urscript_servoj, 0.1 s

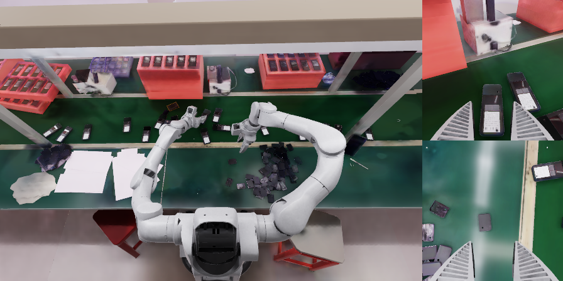R joints 47 -48 -123 -107 43 -39 58, 492 -142 154, -1 19 -98, 100 10 1, 61. L joints 31 29 34 -86 -46 53 5, 763 97 88, 72 -33 -62, -42 -91 -1, 59. Camera -114 -4 1269, 50 2 -86, 0 -100 -3
servoj([0.8147, -0.8307, -2.1417, -1.8634, 0.7560, -0.6816, 1.0129]) # right
rq_move(125) # right
servoj([0.5435, 0.5025, 0.5922, -1.4961, -0.7965, 0.9280, 0.0786]) # left
rq_move(129) # left

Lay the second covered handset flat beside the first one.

servoj([0.5632, 0.5247, 0.5543, -1.5730, -0.8332, 0.9896, 0.1079]) # left
rq_move(126) # left
